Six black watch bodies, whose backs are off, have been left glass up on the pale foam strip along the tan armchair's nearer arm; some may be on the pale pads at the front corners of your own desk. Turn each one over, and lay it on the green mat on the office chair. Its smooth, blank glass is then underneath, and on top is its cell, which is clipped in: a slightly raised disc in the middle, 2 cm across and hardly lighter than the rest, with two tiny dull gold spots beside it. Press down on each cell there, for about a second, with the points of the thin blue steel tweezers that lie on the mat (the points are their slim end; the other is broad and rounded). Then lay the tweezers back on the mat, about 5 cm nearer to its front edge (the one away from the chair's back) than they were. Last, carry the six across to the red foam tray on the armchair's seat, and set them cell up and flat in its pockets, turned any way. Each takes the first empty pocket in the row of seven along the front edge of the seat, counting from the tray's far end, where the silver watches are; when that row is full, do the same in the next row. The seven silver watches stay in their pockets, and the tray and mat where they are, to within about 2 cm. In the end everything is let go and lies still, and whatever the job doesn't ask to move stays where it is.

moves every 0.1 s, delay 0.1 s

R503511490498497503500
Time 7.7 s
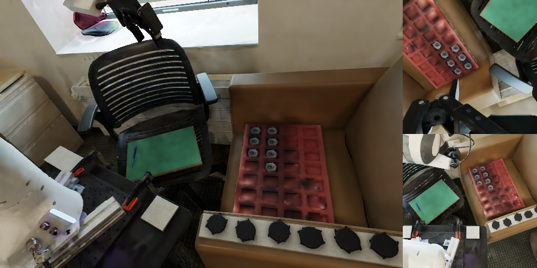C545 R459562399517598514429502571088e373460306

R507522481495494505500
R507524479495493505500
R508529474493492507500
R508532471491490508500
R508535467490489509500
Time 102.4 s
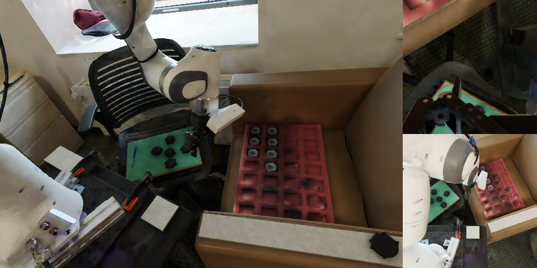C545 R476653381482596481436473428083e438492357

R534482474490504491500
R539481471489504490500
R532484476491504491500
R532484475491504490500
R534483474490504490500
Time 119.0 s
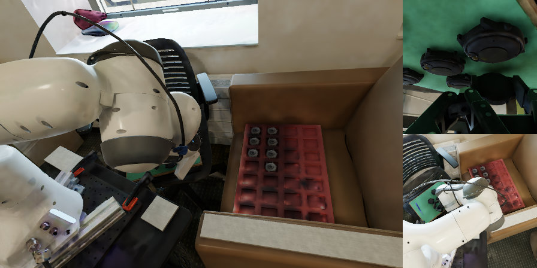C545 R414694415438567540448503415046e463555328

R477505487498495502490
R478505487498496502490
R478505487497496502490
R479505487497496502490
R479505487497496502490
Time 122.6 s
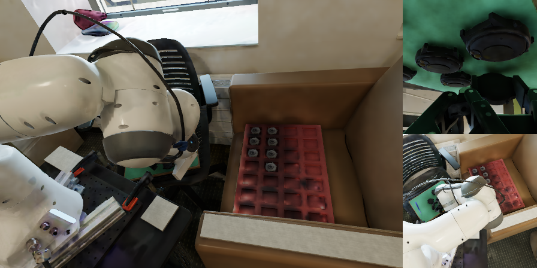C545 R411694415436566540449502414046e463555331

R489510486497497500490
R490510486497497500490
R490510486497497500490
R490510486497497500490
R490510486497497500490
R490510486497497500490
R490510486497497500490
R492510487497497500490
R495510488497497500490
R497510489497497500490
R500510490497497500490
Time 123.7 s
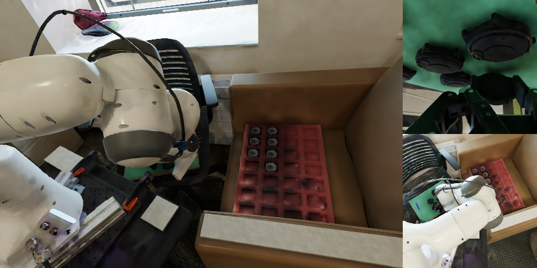C545 R411694415435565539449502414046e463555331

R502510491497498499490
R505510492497498499490
R507509493497498499490
R509509494497498498490
R512509495497499498490
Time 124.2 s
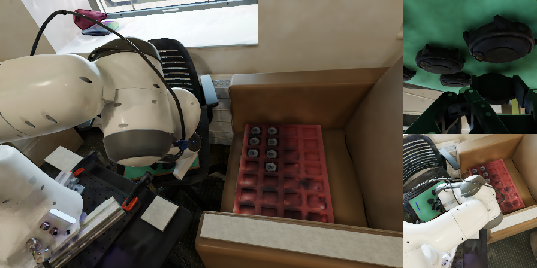C545 R411694415434564538451501413046e463555331

R514509496497499497490
R516509497498499497490e499493515
R519509498498500497490e499492516
R519509498498500496490
R518509498498499495490
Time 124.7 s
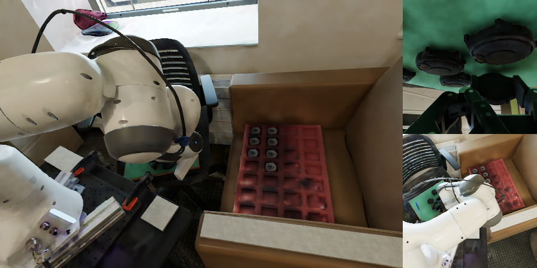C545 R411694415432563538451499413046e463554333

R518509498498499495490
R518509498498500495490
R518509498498500495490
R518509498498500495490
R518509498498500495490
R518509498498500495490
R518509498498500494490
R518509498498500494490
R518509498498500494490
R518509498498501495490
R518509498498501495490
R518509498498501495490
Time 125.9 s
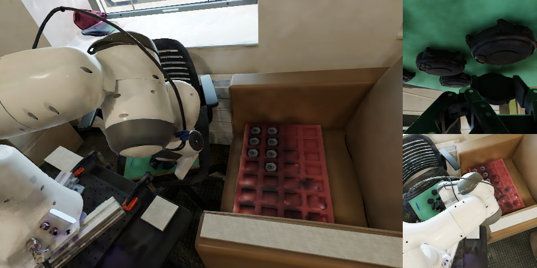C545 R411694415432563537452499412046e463553335

R519509498499500495490
R520508498499500495490
R521508498499500495490
R522508498498501494490
R524508498498501494490
R525508499498501494490
R526508499498501494490
R527508499498501494490
R527508499498501494490
R527508499498501494490
R527508499498501494490
R527508499498501494490
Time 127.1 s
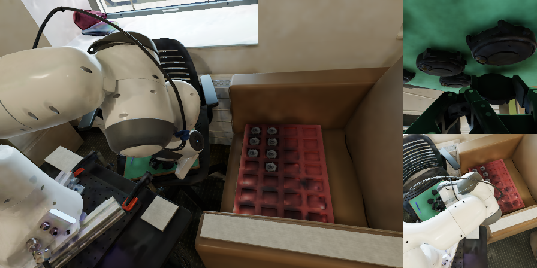C545 R411694415431563537452499412046e463553335

R527508499498501494490
R527508499498501494490
R526508499498501494490
R526508499498501494490
R526508499498501494490
R526508499498501494490
R526508499498501494490
R526508499498501494490
R526507499498501494490
R500500500500500500490
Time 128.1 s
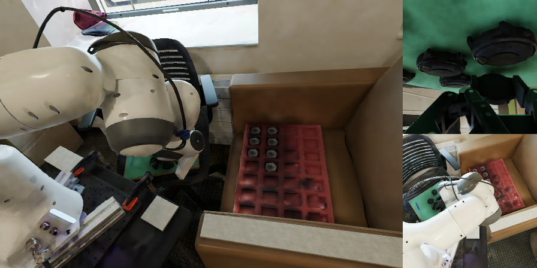C545 R411694415431562536452498412046e462553335

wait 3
R498499500
R496497500
R493497500
R490497500
R490498500
R490499500
R491499500
R494500500
R495500500500500499518
R496499500500500499518
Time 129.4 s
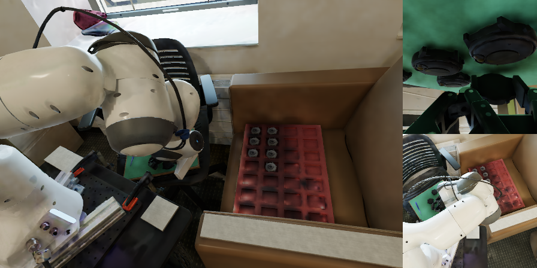C545 R410694415430562536453498412046e462554335

R496499500500500499518
R499499500500501499512
R505486499499502497507
R509473499499503495500
R510451499494502492511
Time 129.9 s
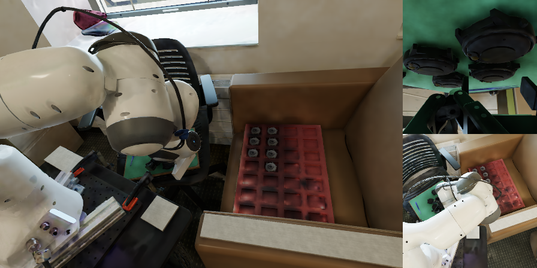C545 R408694415432563536452498412066e462552337

R510432498489500490507
R508432498482496491508
R505440498477493492500
R502454500474491493500
R499464503472490495500
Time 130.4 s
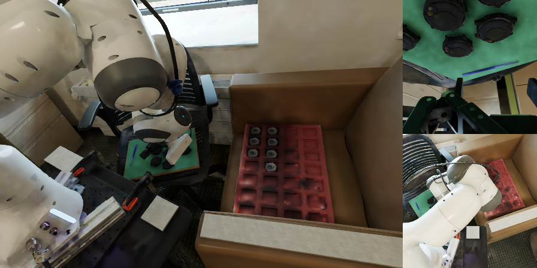C545 R409677418437574525453490412078e458531347

R499471503471491495500
R501475505471493496500
R503478508472497496500
R503479510472500496500
R502482510472503495505
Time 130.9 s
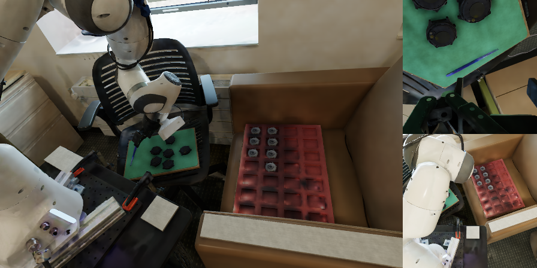C545 R404669421440580494460464416078e442514370

R501484510473505495505
R499487510473508493506
R497489510474511492500
R495493510476514490500
R494495509477516488500
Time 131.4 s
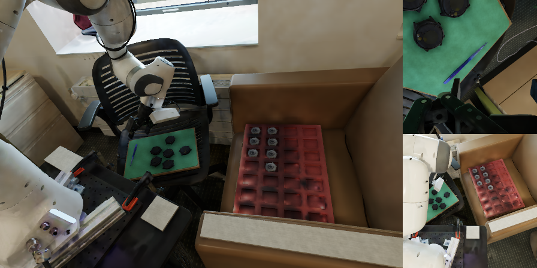C545 R401666425443579478451446432084e430512380

R493498508480518486500
R491501508482519485500
R491503507484520483500
R492506507487520481500
R492509507489519479500
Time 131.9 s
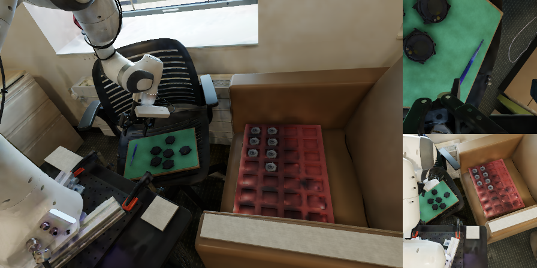C545 R394669429452583472427445459084e417512388

R492510504490518478500
R492511501491517477500
R492511500491516476500
R492512499492515476500
R492513500492514476500
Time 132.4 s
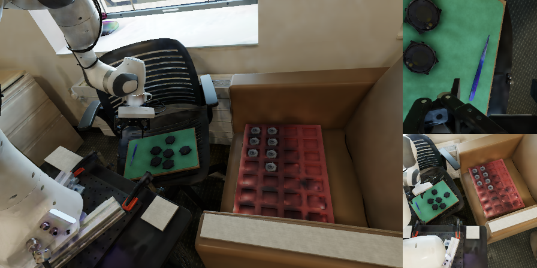C545 R389675431470591470409464480084e402513394

R492516500492513477500
R493518500492511478500
R497516501493509483500
R499516504494507487500
R501515505494506491500
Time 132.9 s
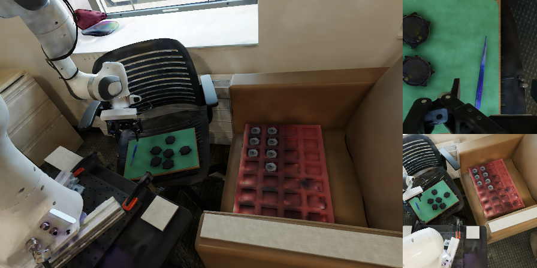C545 R383680430488593466402484492084e385515397

R503513505493506493500
R503511504492505494500
R502510504492504494500
R501510503493504494500
R500510502493503494500
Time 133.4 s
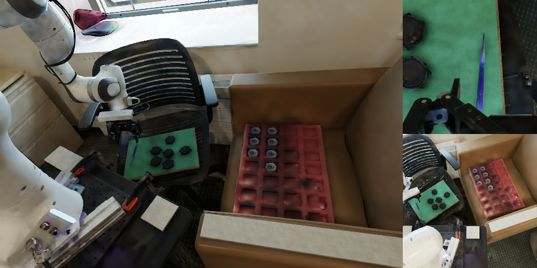C545 R382683431491592463401489497084e380520398

R502508501494503495500
R504506500494502496500
R506503500495502496500
R507501500496501497500
R507500499496501497500
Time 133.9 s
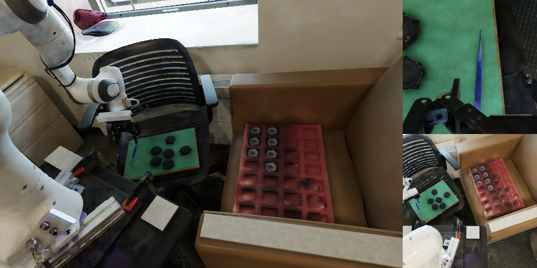C545 R380685432492591460400491499084e378523399

R507500499496501497500
R505501499497501498500
R503501500
hold
hold
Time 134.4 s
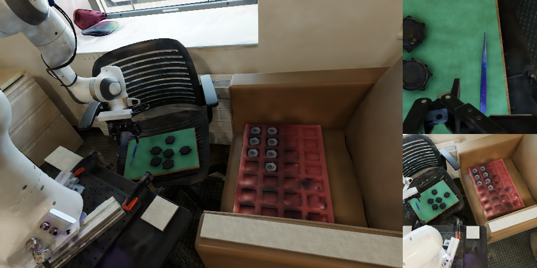C545 R382685432494590458400493500084e378524399

hold
hold
hold
R501508494496500500488
R501516489493501500488
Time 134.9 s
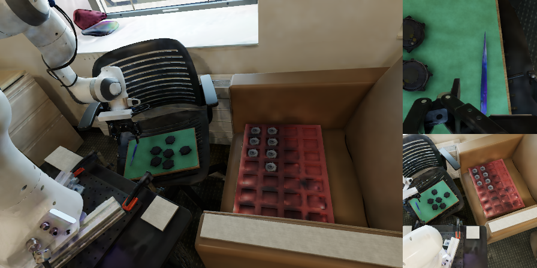C545 R382685431494590457400494500082e378526399

R502526485491501500472
R503534484490501500482
R503536487492501500470
R502535490494501500481
R501525496497501500490
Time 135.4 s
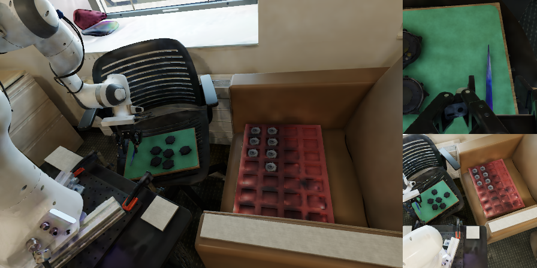C545 R383695425494584447400494501042e378534400

R500516500
R500507503
R499507503
R499508502501500501484
R499508502501500501484
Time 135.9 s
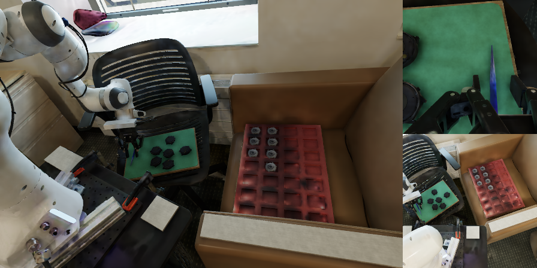C545 R383697424495583445400495502040e378539401

R498509502501500501461
R493509502501500502471
R492510502501500502474
R490510501501501502481
R491499498505501504491
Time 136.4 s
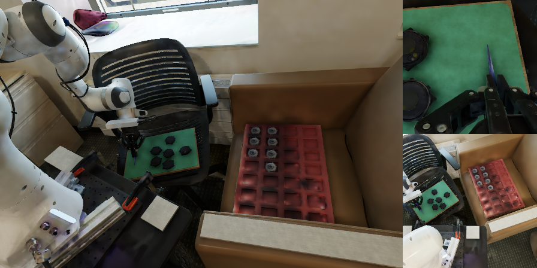C545 R386697424496583444400496501008e379538401

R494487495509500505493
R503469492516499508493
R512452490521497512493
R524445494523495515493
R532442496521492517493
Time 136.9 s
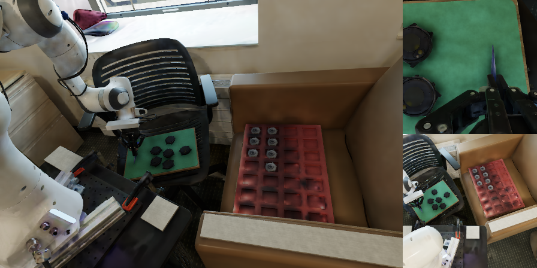C545 R388693425494589455400491497007e383531400

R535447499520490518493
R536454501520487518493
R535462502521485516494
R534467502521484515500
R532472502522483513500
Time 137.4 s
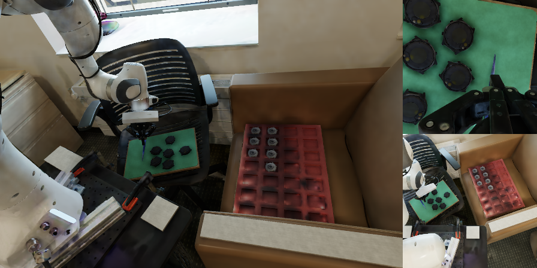C545 R405679428478595476406472478000e404514394

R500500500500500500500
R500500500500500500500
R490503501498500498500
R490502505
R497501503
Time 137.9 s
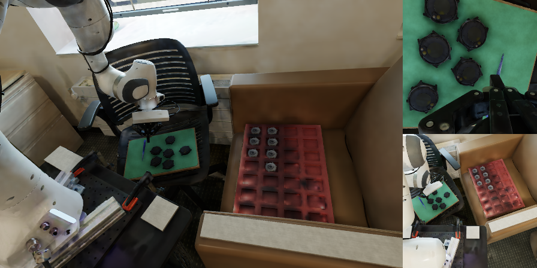C545 R408677428474594480409469474000e413512390

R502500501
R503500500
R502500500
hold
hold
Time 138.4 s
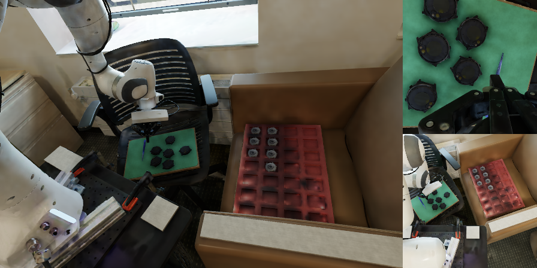C545 R408677428475595480408470473000e412512391

hold
hold
hold
hold
hold
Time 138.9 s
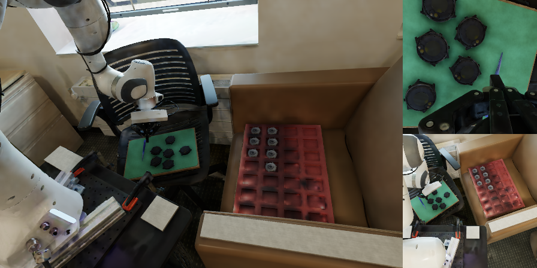C545 R407678428475595480408470474000e411512391

hold
hold
hold
hold
hold
hold
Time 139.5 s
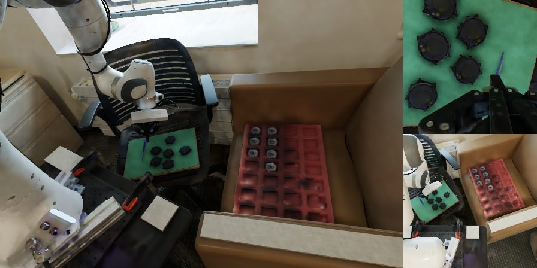C545 R408678428475595480408470473000e410512391

R495502502500502497514
R491505504500504495507
R481512508499508489520
R473518511498512484511
R467525513496514481528
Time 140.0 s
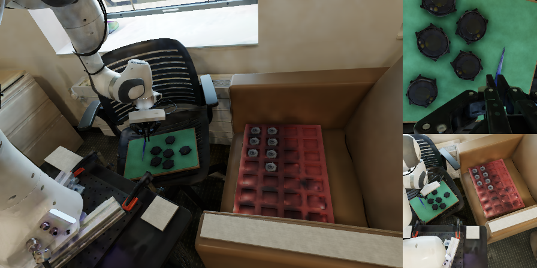C545 R405679431480596482405477478019e403514393

R465530515496514479518
R473538515497512481518
R482546514498510483511
R494546509499507488500
R503543506499505492500
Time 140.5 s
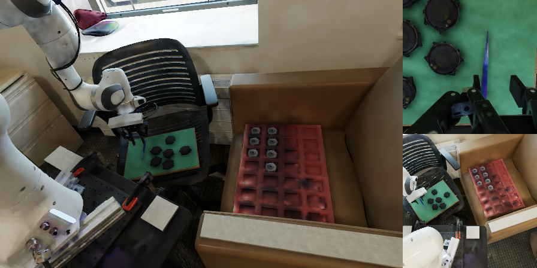C545 R393689435499598479401497490041e382522399

R507536504500503496500
R508529504500503498500
R505520503500503499500
R502514503
R500510502
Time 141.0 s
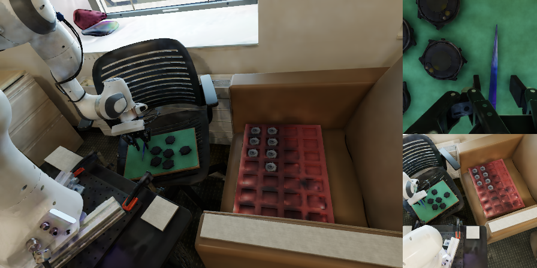C545 R395697435503598479400501491041e378531400

R499508501
R499508501500503500483
R499508501500503500483
R501508501500502500462
R506508501500502499472
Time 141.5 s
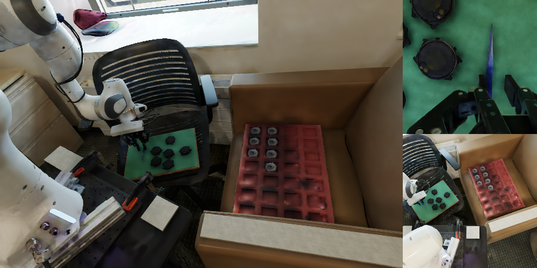C545 R393698435502598479400500491026e378531400

R508509501500502499476
R510509501500502499482
R513501499500505498492
R512492498500507498492
R510490495500514498492
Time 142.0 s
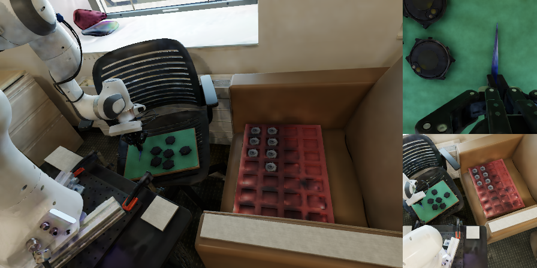C545 R391697435501598479400499492008e377531400

R508488491500520498492
R502489487500525499492
R495490484499527500492e513485499
R492491482499528501492e515485499
R490492482500529502492
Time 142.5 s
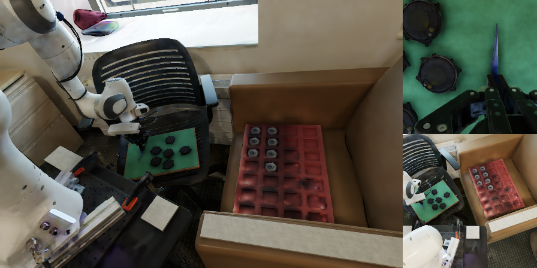C545 R394697434498598480402503520008e379530400

R490492482500530502492
R490492483500530502492
R489491483499530502492
R488491483499530502492
R488494485499525502492
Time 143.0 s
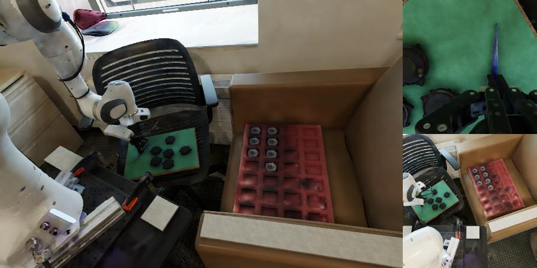C545 R392697430492598483414502551008e383529400

R490496487500520502492
R491497489500515502492
R492500490499510502492
R492503490498507502492
R492505490498504502492
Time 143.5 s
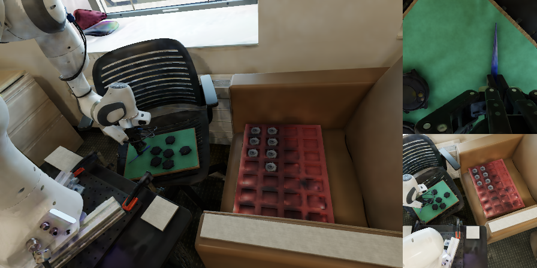C545 R391697428488598486426501567008e385529400

R492505490498503501492
R492505490498502502492
R492505490498502502492
R493505490498502502492
R493505490498502502492
R493505490498502502492
R493505490
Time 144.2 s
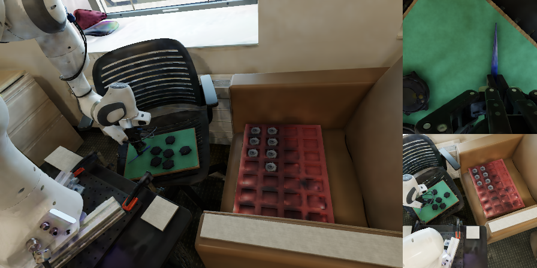C545 R391697428488598486427501569008e386529400

R493505490
R493504490
R493504491
R493504491
R493504491
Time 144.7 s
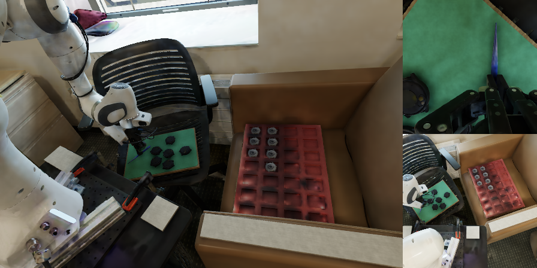C545 R391697428487598487429500570008e387529400

R493504491
R495502495498499500522
R496501499498499500522
R496500499498499500521
R493500502499499501512
R492491507497499504513
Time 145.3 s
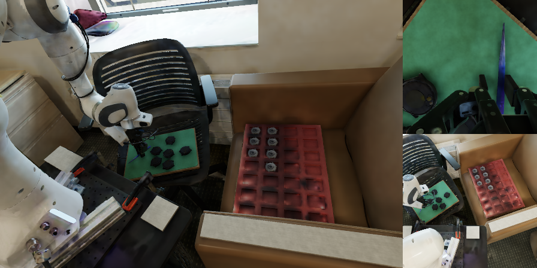C545 R393698426488598485429501570030e387528400

R492484510494499507510
R496474514489498512524
R502465522486498515516
R513462527484499517527
R521463529483500517517
